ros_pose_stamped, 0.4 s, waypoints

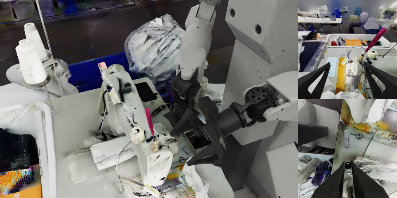R 331 30 70, 1 -1 -100, 96 28 0, 18. L 439 233 270, 93 -3 -37, -3 -100 3, 89. Camera 666 594 781, -27 -71 -65, -93 37 0
right_pose: {position: {x: 0.3314, y: 0.0300, z: 0.0696}, orientation: {x: 0.601, y: 0.799, z: -0.001, w: 0.005}}
right_gripper: {position: 0.0179}
left_pose: {position: {x: 0.4391, y: 0.2329, z: 0.2698}, orientation: {x: 0.829, y: -0.002, z: 0.559, w: 0.019}}
left_gripper: {position: 0.0894}

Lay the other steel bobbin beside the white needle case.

right_pose: {position: {x: 0.3518, y: 0.0716, z: 0.0336}, orientation: {x: 0.603, y: 0.798, z: 0.002, w: 0.006}}
right_gripper: {position: 0.0134}
